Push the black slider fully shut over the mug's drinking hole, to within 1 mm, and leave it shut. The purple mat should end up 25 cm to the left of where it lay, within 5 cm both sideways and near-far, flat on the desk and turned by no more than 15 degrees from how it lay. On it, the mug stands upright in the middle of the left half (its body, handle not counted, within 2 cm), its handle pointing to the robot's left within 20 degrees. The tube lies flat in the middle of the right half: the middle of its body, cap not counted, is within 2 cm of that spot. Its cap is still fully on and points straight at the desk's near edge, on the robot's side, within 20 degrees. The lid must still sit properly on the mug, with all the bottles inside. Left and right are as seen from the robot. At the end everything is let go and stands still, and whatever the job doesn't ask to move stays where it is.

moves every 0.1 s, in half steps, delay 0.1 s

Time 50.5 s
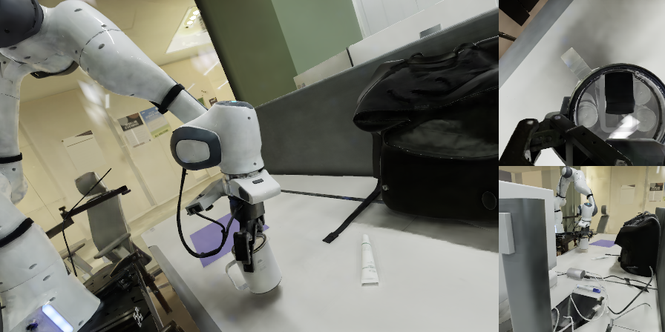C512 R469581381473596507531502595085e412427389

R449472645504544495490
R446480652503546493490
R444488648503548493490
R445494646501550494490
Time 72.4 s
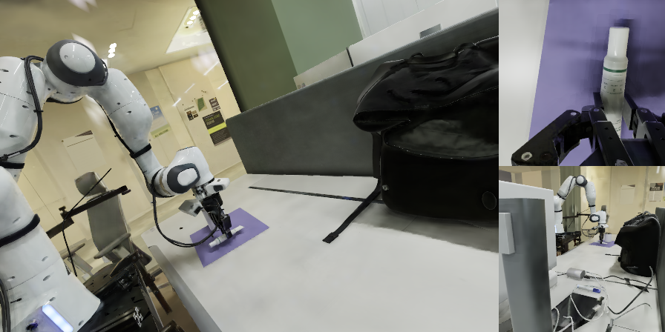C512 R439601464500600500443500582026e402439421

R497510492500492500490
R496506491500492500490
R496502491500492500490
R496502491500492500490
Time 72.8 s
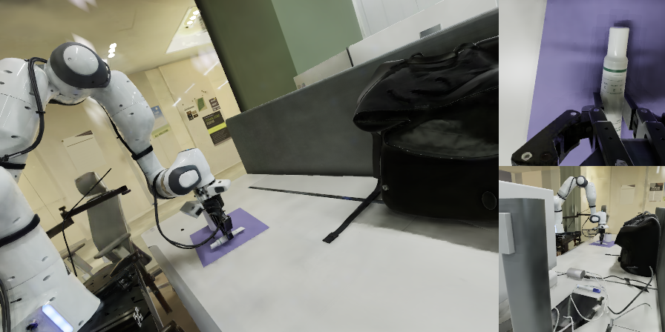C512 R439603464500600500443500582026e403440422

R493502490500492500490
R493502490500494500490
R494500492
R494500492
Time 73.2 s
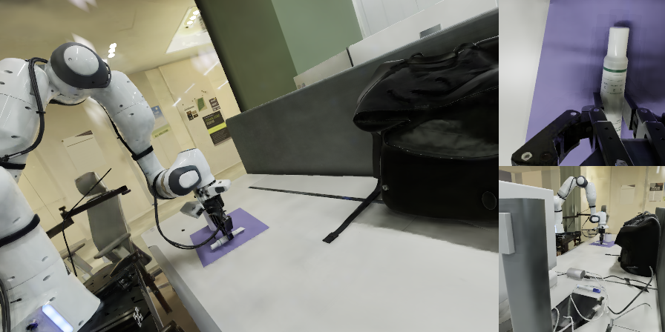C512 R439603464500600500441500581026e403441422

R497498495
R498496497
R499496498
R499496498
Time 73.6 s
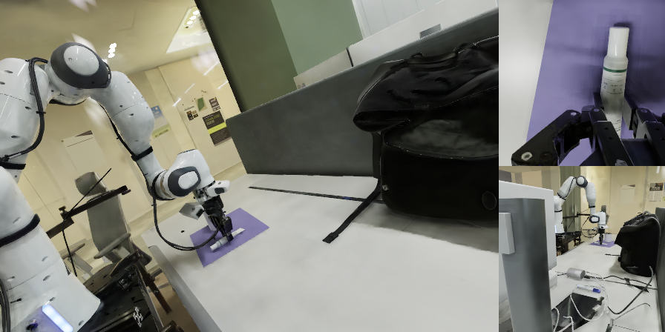C512 R438603463500600500440500580026e403441422

R499496498
R499496498
R499496498
R499496498
R499496498
R499496498
R498496501
R500496503
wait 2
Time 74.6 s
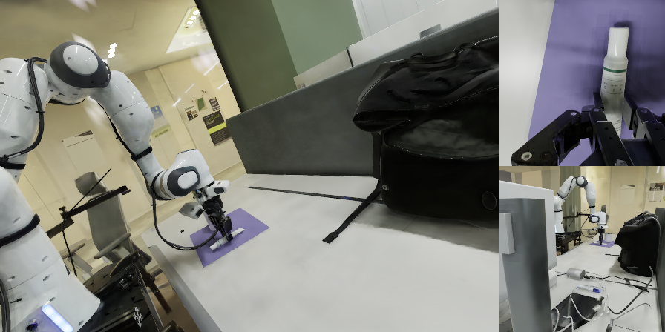C512 R438603463500600500440500580026e403440421

hold
hold
hold
R497502500500500500517
R497500500500500500517
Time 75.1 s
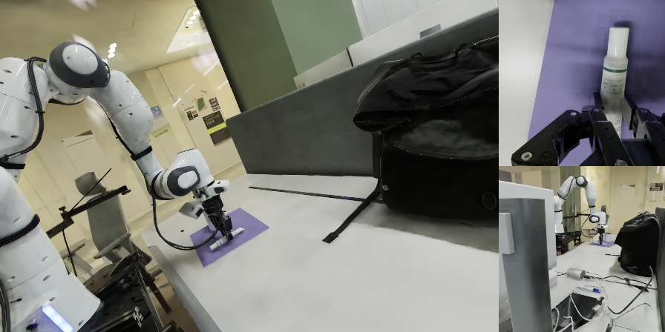C512 R438603463500600500440500580026e403440421

R498500501500500500517
R498500501500500500510
hold
hold
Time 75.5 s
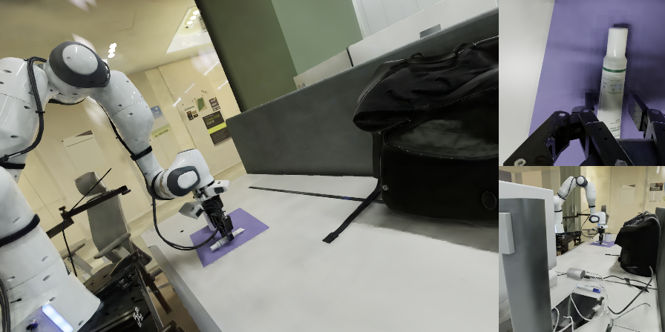C512 R438603463500600500440500580043e403440421

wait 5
R502492499
R502482499
R502452499
R499426498
R498392497
R498366497
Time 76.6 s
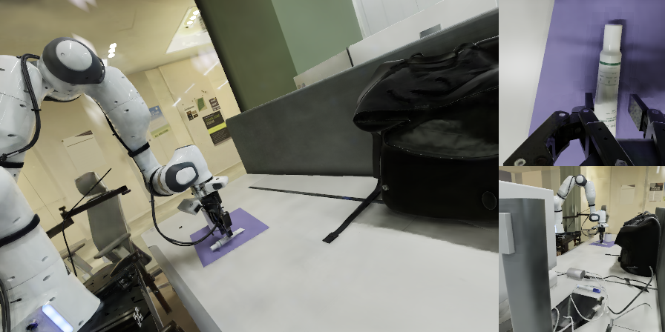C512 R439596464501600501440500580043e399434418

R497348502
R496342508
R495344521
R497350530
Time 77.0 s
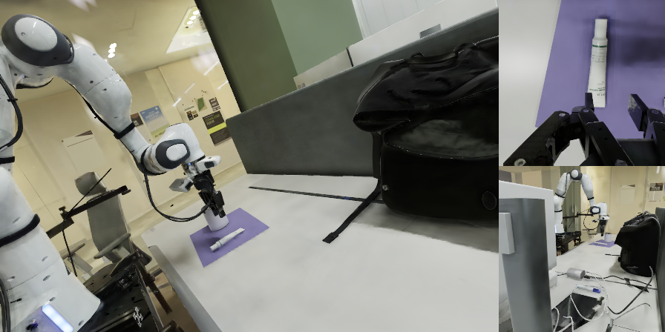C512 R440574466500600501440500580043e391423409

R497372534
R498390536
R502422530
R505448524
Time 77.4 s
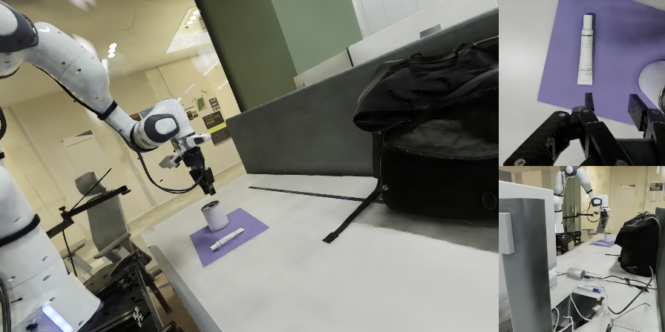C512 R439557471501600501439499579043e383415401

R506476515
R507492510
R507502507
R507502507
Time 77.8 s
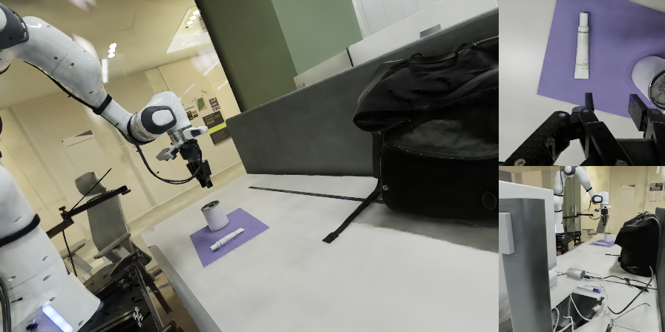C512 R439552472501600501439499579043e381414399

R507502507
R507502507
R509502509
R507504507
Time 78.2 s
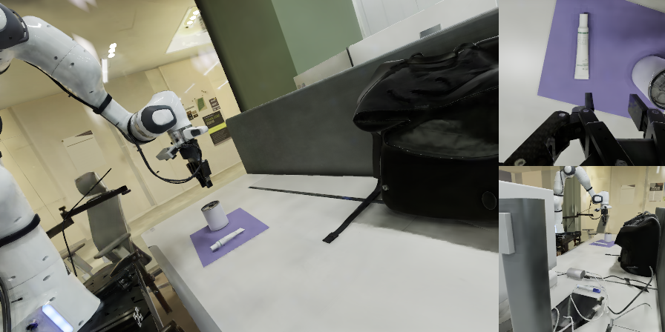C512 R439552472500600501440500580043e381414399

R506506505
R504508502
R503506500
hold
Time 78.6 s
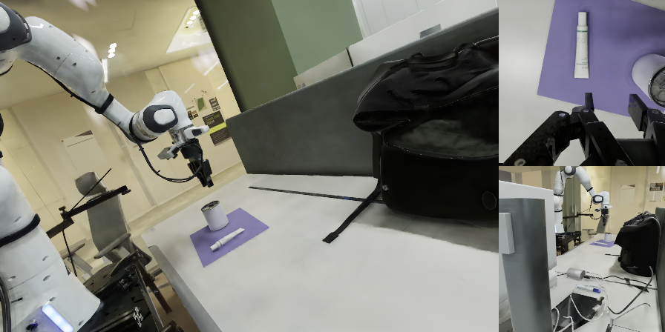C512 R439552473500600500441500580043e382414399

hold
hold
hold
hold
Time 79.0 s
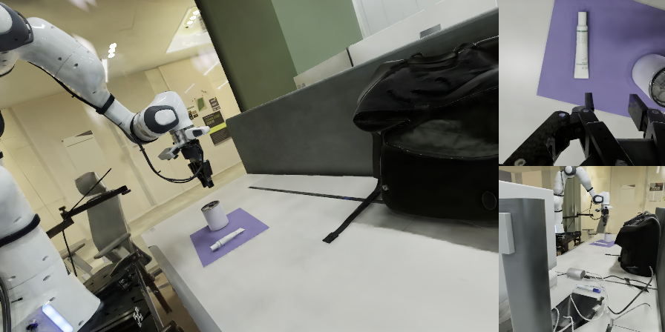C512 R440553473500600500441500580043e382415400

hold
hold
hold
hold
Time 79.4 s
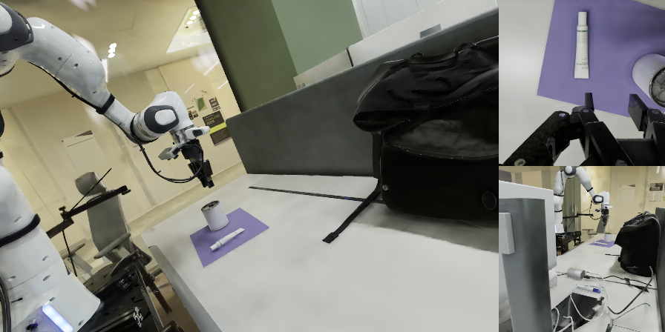C512 R440553473500600500441500580043e382415400

hold
hold
hold
hold
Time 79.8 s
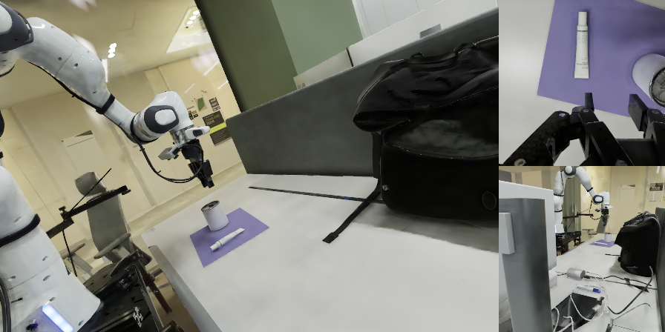C512 R440553473500600500441500580043e382415400

hold
hold
hold
hold
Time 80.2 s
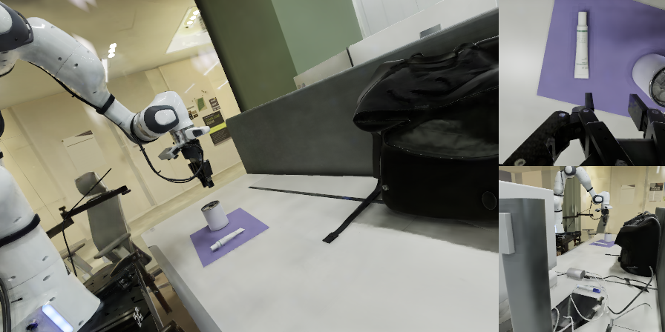C512 R440553473500600500441500580043e382415400

done
